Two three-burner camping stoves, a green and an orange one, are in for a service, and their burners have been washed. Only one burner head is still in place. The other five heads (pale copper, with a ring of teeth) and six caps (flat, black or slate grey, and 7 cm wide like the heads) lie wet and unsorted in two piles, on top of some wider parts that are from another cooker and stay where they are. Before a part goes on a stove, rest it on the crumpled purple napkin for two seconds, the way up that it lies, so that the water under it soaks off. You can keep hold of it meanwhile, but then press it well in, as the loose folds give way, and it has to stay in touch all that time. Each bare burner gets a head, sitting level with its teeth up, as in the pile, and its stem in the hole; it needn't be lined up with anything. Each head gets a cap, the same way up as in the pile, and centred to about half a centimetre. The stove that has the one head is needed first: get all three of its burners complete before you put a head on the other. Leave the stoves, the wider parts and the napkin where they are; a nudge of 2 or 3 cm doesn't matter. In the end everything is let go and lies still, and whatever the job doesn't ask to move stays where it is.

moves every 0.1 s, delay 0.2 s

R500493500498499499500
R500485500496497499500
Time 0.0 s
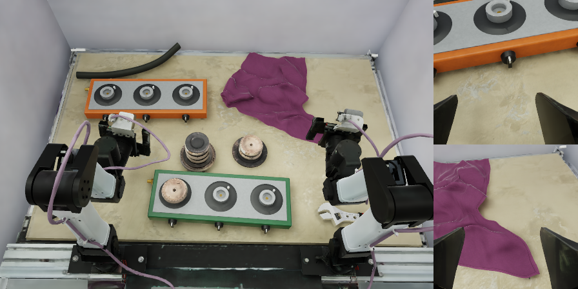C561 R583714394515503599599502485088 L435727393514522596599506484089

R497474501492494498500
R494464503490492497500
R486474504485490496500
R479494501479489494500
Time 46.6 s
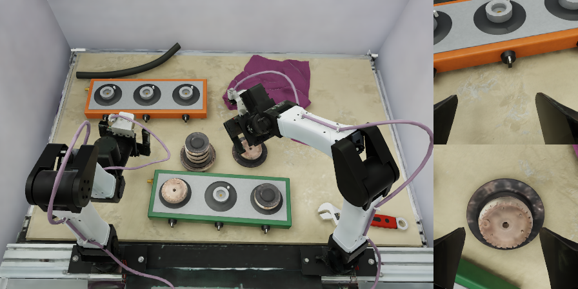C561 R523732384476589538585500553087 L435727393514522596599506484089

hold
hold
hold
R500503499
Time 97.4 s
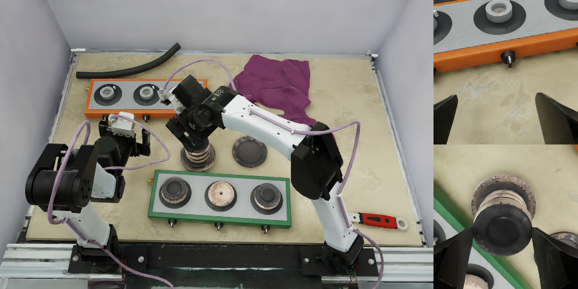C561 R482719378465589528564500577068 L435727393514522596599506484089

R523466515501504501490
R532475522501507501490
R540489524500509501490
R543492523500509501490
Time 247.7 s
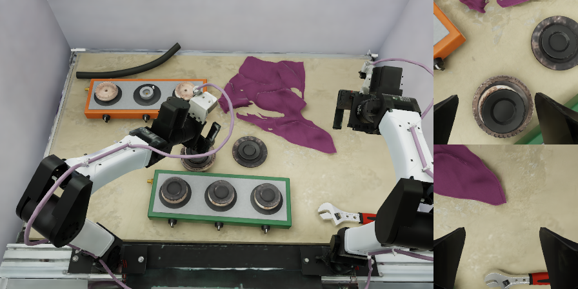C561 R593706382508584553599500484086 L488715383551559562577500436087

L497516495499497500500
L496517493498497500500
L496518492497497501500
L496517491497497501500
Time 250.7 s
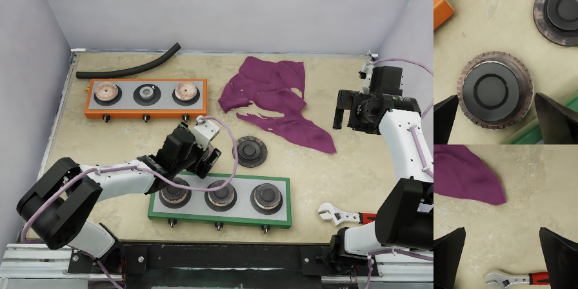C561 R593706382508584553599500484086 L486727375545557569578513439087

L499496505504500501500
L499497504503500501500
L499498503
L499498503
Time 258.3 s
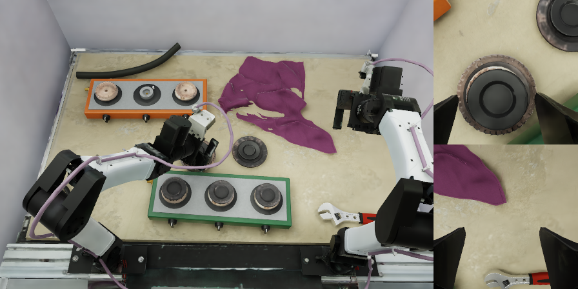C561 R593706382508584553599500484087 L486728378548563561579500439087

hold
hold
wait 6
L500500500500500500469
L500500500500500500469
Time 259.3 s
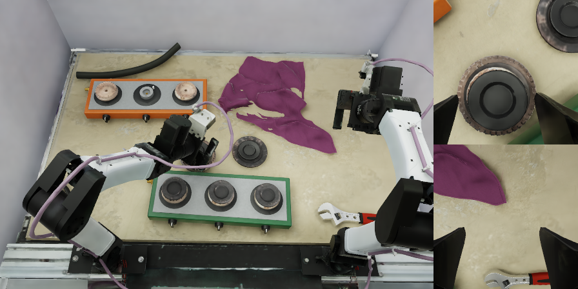C561 R593706382508584553599500484087 L486728378548563561579500439087

L500500500500500500477
L500500500500500500488
L500500500500500500488
L500500500500500500488
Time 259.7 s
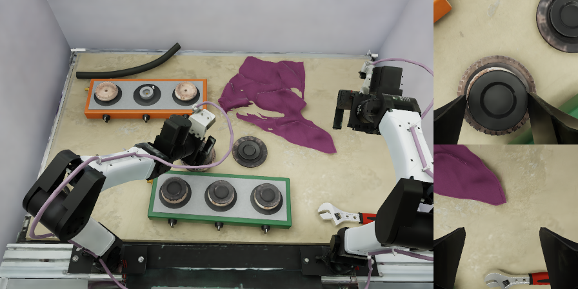C561 R593706382508584553599500484087 L486728378548563561579500439069

L500493500
L500486500
L502473503
L505461507
L513464518
L518475525
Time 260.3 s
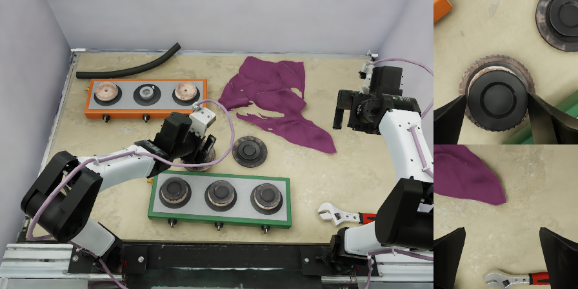C561 R593706382508584553599500484087 L486725378547565560579500439069

L520493530
L521509531496500502490
L521514532496500503490
L522510533497500502490
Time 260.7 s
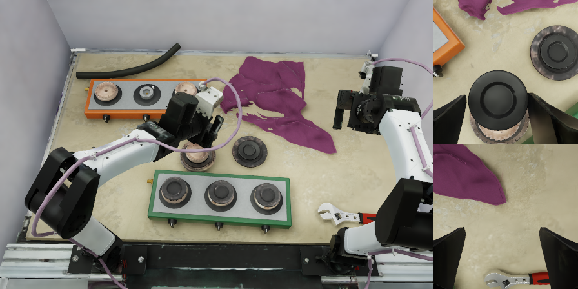C561 R593706382508584553599500484087 L492714387549561563579500439069

L524504535
L524502536
L524504536500499500490
L523507535
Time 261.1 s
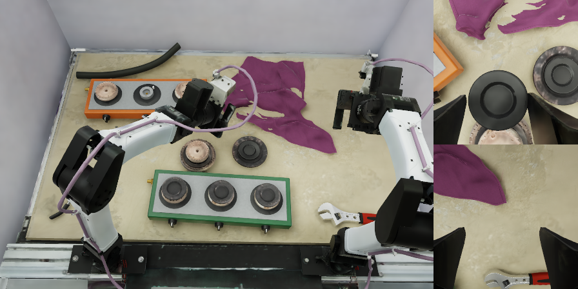C561 R593706382508584553599500484087 L500716398548563561579500439069

L522510534
L523510534
L523510534
L523511535498499501490
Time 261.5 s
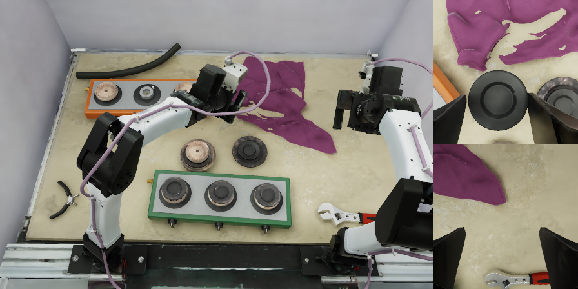C561 R593706382508584553599500484087 L508716410548562562579500439069

L522512534498498501490
L522514533497498501490
L519520529497498502490
L516526526497498502490
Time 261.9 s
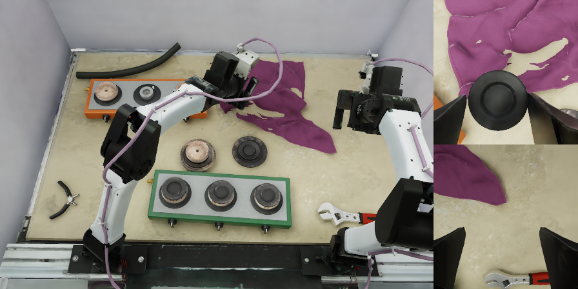C561 R593706382508584553599500484087 L517716422548561562579500439069

L512532520499499500490
L509534516501499499490
L505534510
L505529509503499498490
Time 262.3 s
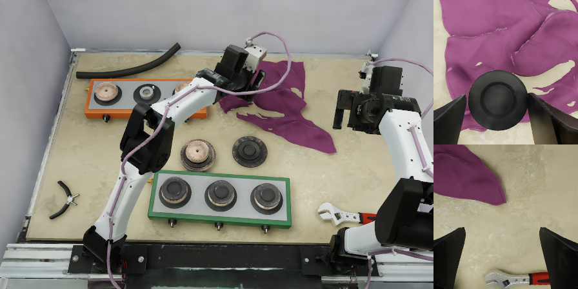C561 R593706382508584553599500484087 L522721430548562562579500439069

L504522507502499498490
L501524504
L500526501499499500490
L499527500
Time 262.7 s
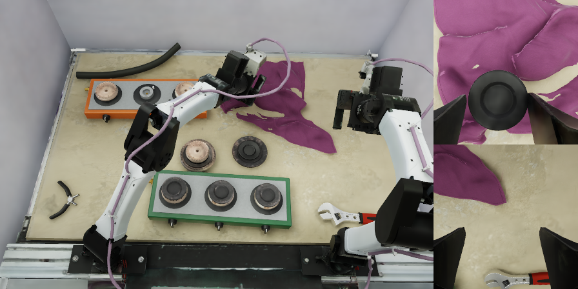C561 R593706382508584553599500484087 L524727431548561563579500439069

L498526499
L498526499498499501490
L498526499497499501490
L498525499497499501490
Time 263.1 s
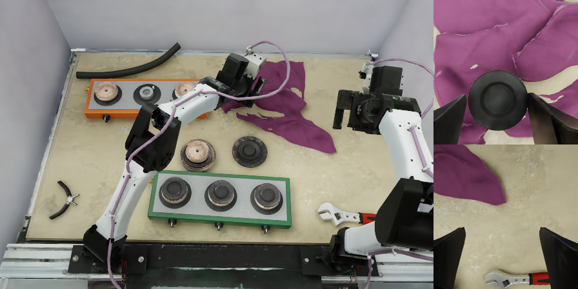C561 R593706382508584553599500484087 L524729431548561563579500439069

L498525499
L498521499
L498518500
L498517500
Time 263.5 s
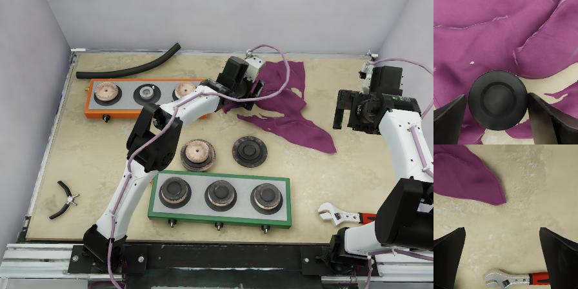C561 R593706382508584553599500484087 L523733431547563562579500439069

L498518499
L498518499
L498518499
L498517499
L497516498497499501490
L497515497497499502490
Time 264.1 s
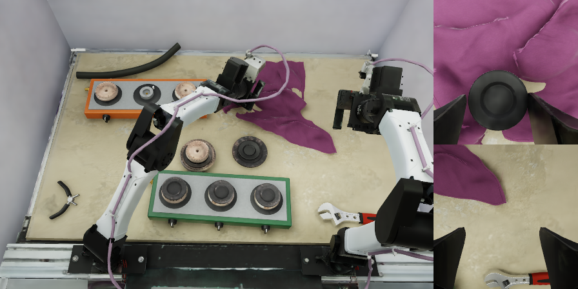C561 R593706382508584553599500484087 L523733432548562563580500440069

L497514496497500502490
L497513496497500502490
L497513495497500502490
L497512496497500503490
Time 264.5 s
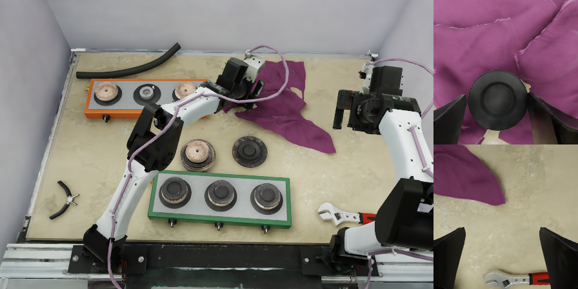C561 R593706382508584553599500484087 L524733432547561564580500440069

L497512496497500503490
L497511496497500503490
L497511495497500503490
L497511495497501502490
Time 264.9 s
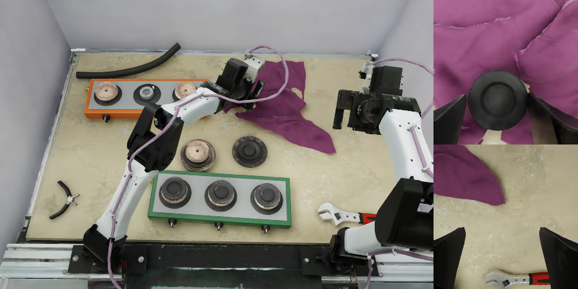C561 R593706382508584553599500484087 L524734432547561564580500440069

L497511495497501502490
L497511495497501502490
L497511495497500503490
L497511496497500503490
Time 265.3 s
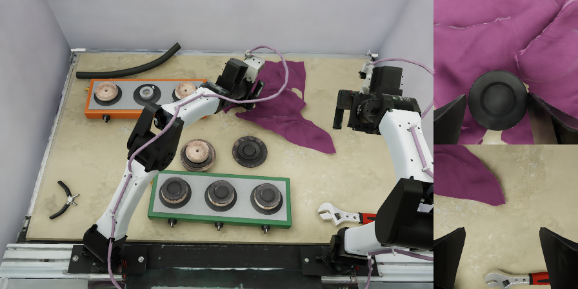C561 R593706382508584553599500484087 L524734432547561564580500440069

L497511495497500503490
L497511495497500503490
L497511495497501502490
L497511495497501502490
L497511495496501503490
L497511495497500503490
L497511495497500503490
L497511495497500503490
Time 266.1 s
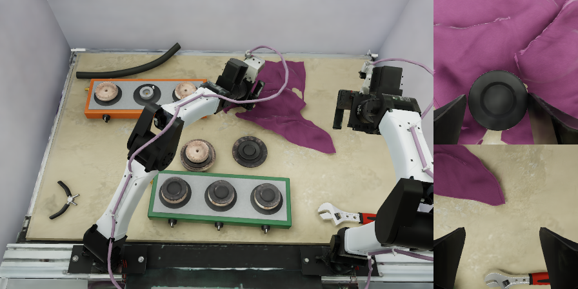C561 R593706382508584553599500484087 L524734432548561564580500441069

L497511495497501503490
L497511495496501503490
L497511495496501503490
L497511495497500503490
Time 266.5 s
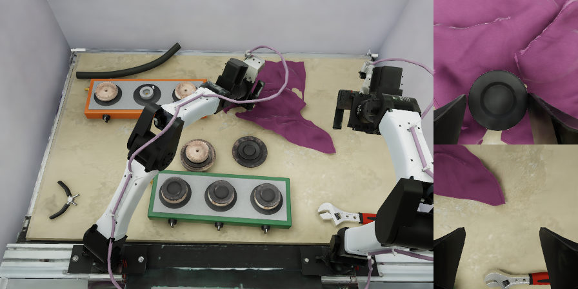C561 R593706382508584553599500484087 L524734432548561564580500441069

L497511495497500503490
L497511495496500503490
L497511495496501503490
L497511495496501503490
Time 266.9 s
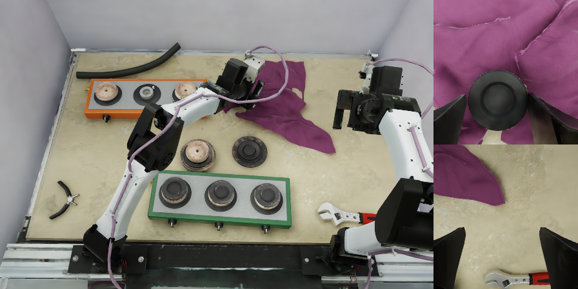C561 R593706382508584553599500484087 L524734432548561564580500441069

L497511495497501503490
L497510495497500503490
L497511495496500503490
L496511495497500503490
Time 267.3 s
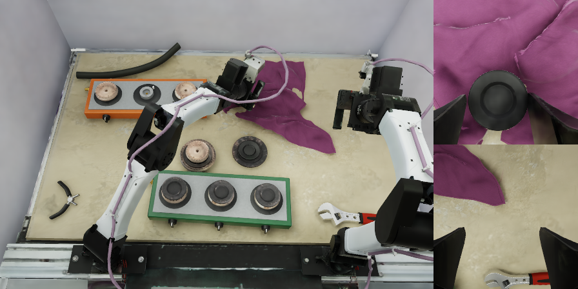C561 R593706382508584553599500484087 L524734432548561564580500441069

L497510495497501503490
L497510495497501503490
L497510495496501503490
L497510495497501503490
L497510495497500503490
L497510495497500503490
L497510495497500503490
L497510495496501503490
L503496503502501499490
L509482512507501495490
L514463519512500492490
L519445525517500488490
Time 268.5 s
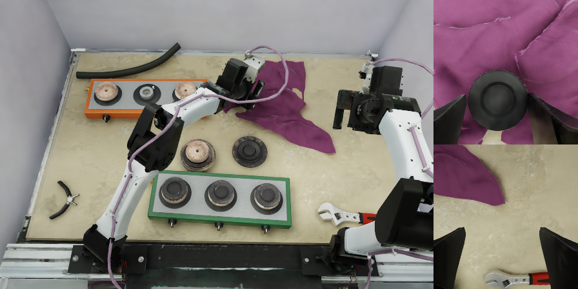C561 R593706382508584553599500484087 L524734432548560564580500441069

L518433524518500487490
L517421522519500486490
L515423519517501488490
L514425518517501488490
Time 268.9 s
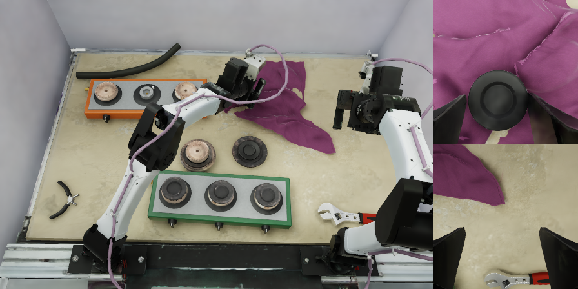C561 R593706382508584553599500484087 L525733435549556566581499441069

L513426518516501489490
L513427517516501489490
L513427517516501489490
L513428517516501489490
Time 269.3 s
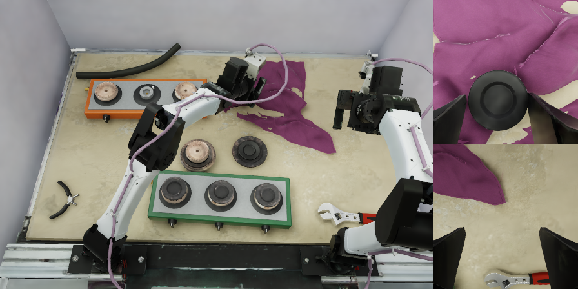C561 R593706382508584553599500484087 L526732435550555567581499441069

L510424513515501490490
L506426507512501492490
L495436502509499494490
L487445500506498496490
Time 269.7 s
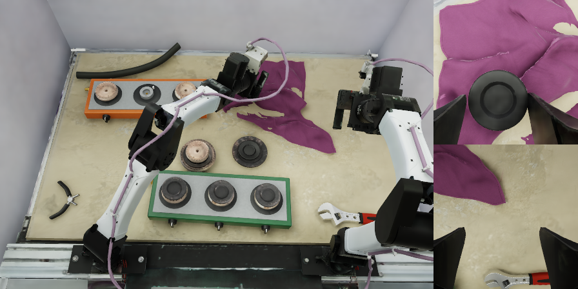C561 R593706382508584553599500484087 L528724438553548570580499440069

L473458498503496498490
L459471495500494499490
L450482493498493501490
L448485494498492500490
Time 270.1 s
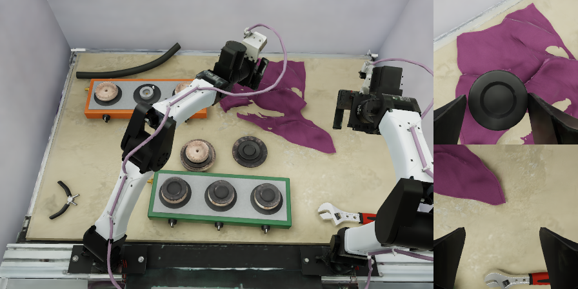C561 R593706382508584553599500484087 L525710439553541574581499442069

L451482494499492499490
L453479493501492498490
L454479492501491498490
L454480493502491498490
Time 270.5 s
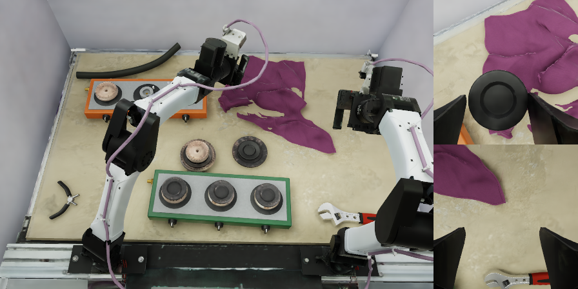C561 R593706382508584553599500484087 L509709438547545576586499448069

L453484494502490498490
L451488494502489498490
L450492493502489499490
L450493493502488499490
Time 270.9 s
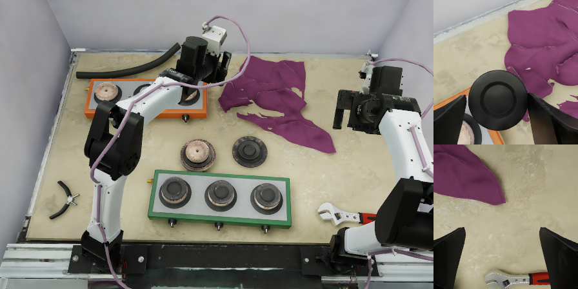C561 R593706382508584553599500484087 L496705437541545580589497455069

L450492494502488499490
L450492494502488499490
L450492494502488499490
L449494493502487499490
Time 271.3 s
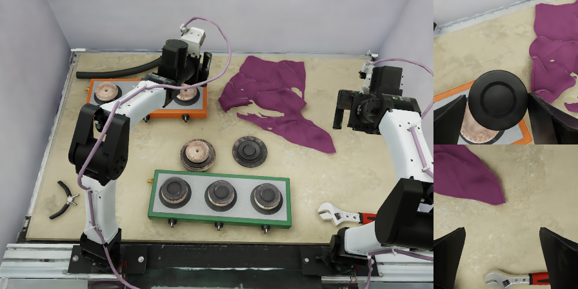C561 R593706382508584553599500484087 L481705436533545583594497465069

L450495492497487501490
L450497492492488502490
L450498491488488503490
L449500490486488504490
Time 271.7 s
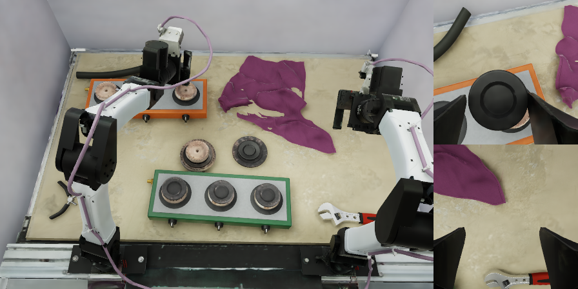C561 R593706382508584553599500484087 L466704435524545586597496475069

L449498489488488503490
L450499487490489503490
L450501485491489502490
L450499486493489502490
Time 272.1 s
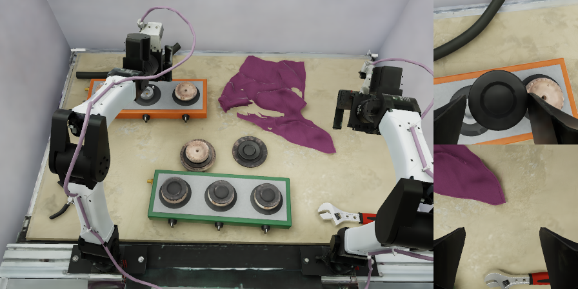C561 R593706382508584553599500484087 L451705436513554583599496487069

L451495487495490502490
L452493488496490502490
L453493488496491502490
L454494488496492502490
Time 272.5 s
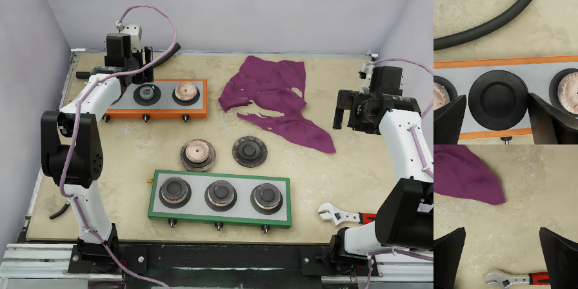C561 R593706382508584553599500484087 L436707434504560580600497498069

L454494488497493502490
L454493489497494502490
L457495494500496503490
L462496499503497503490
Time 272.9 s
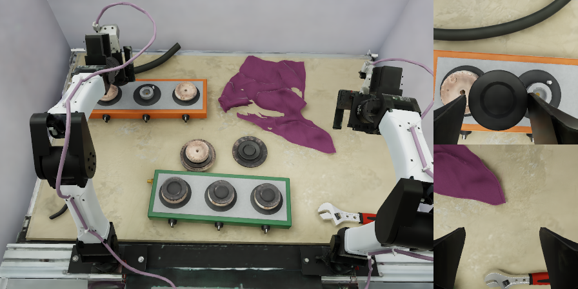C561 R593706382508584553599500484087 L420708432495562578600497509069

L477497501503500503490
L489507502503501503490
L498518500501503502490
L501526498500503502490
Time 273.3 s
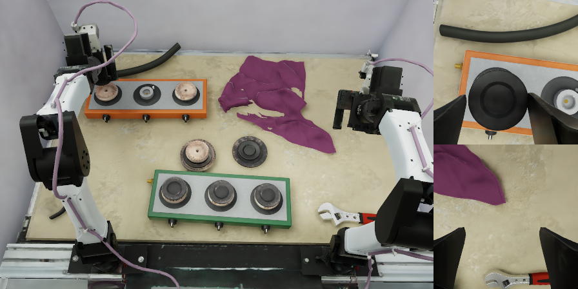C561 R593706382508584553599500484087 L408706432489560579599498515069

L502531493497503501490
L501530492495502501490
L500527492494502501490
L499527492494501501490
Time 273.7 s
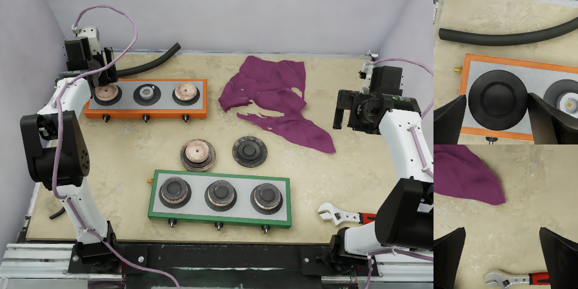C561 R593706382508584553599500484087 L408709433490558581599498514069

L499530490493501501490
L499532489492501501490
L499533488492501501490
L499530489493501501490
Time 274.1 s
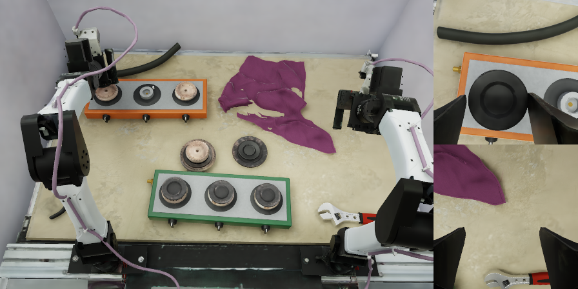C561 R593706382508584553599500484087 L409710432490559580599498514069

L499528490493501501490
L499525491494501501490
L499523492494501501490
L499522492494501501490
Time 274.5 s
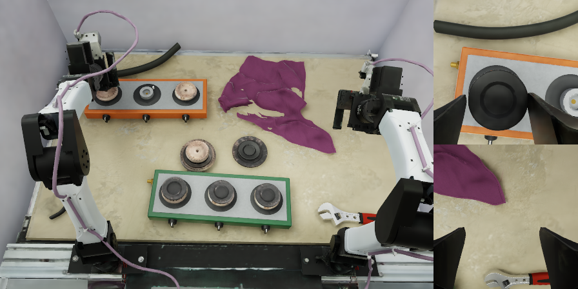C561 R593706382508584553599500484087 L409712432490560579599498514069

L499522492494501501490
L499520493495501501490
L499515494496501501490
L499506497
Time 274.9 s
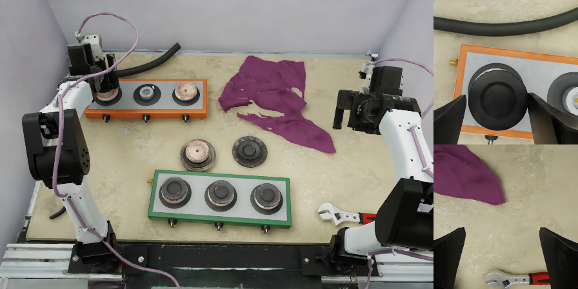C561 R593706382508584553599500484087 L409715431490562578599498513069

hold
L500497501
L500497501
L500497501
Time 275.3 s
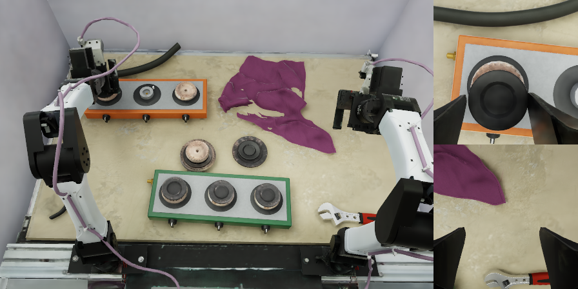C561 R593706382508584553599500484087 L408719429491564576599500513069

L500497501
L501497501
L500497501
L500497500
L500497501
L500497501
L499499504
L498500506
L498500507
L498503509
L498505509
L498505508
L499505507
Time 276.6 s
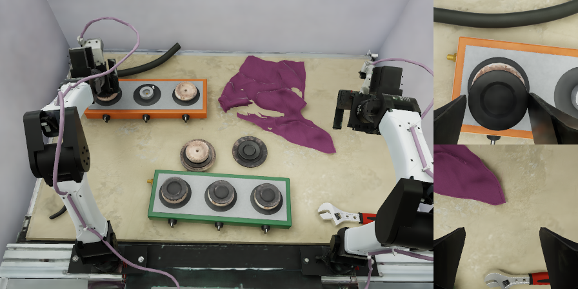C561 R593706382508584553599500484087 L408719430491564576599500513069

L499503507
L498501507
L499501506
L499502505
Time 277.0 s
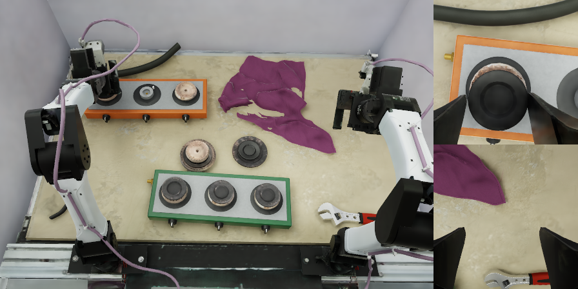C561 R593706382508584553599500484087 L408721431491565575599500513069

L499502504
L499503504
L499503504
L499502503
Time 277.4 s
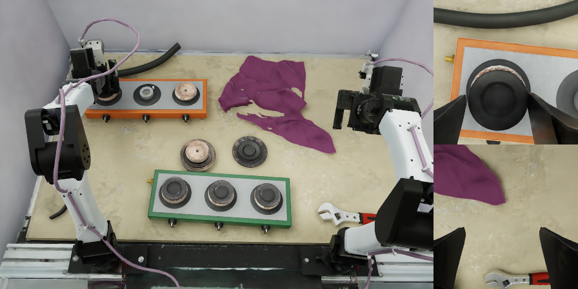C561 R593706382508584553599500484087 L408721431491564576599500513069

L499500503
L500499502
hold
hold
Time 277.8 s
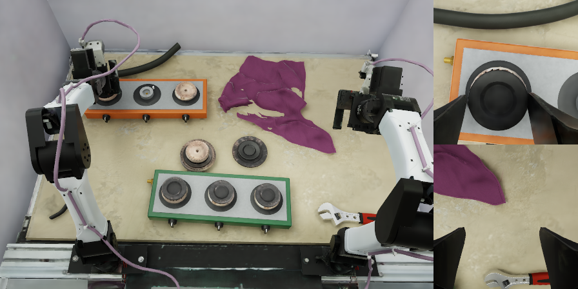C561 R593706382508584553599500484087 L408722432491564576599499513069

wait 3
L500499500500500500520
L500499500500500500520
L500500499500500500517
hold
L500502498
